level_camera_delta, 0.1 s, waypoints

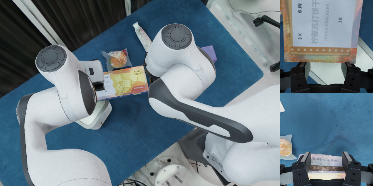R 37 832 225, -14 99 -3, 25 1 -97, 48. L -184 838 180, 3 100 -1, 23 -2 -97, 48. Camera 1075, 0 98 20, 100 0 0

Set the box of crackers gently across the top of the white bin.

R437503477498501502501 L456498474502499499501
